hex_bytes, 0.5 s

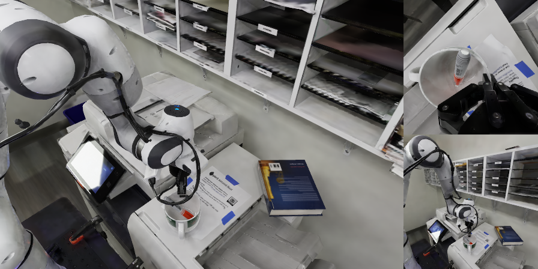R -66 784 602, -1 100 -2, -5 2 100, 6. Camera 864, 0 65 76, 100 0 0

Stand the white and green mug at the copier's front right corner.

8F75D48727F48003FDFFF
